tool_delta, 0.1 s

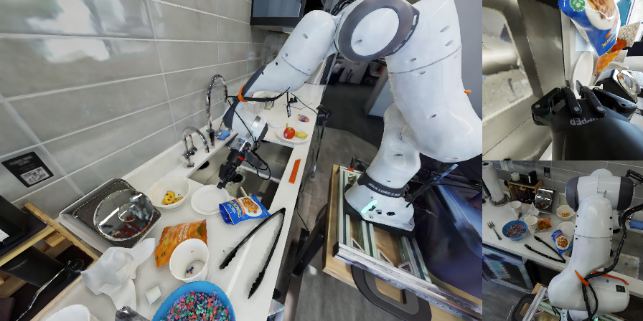R -60 508 478, -41 66 -63, -36 -75 -55, 22. Camera 524, 3 61 80, 100 -5 0

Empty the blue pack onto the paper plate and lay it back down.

R505499470503501493499
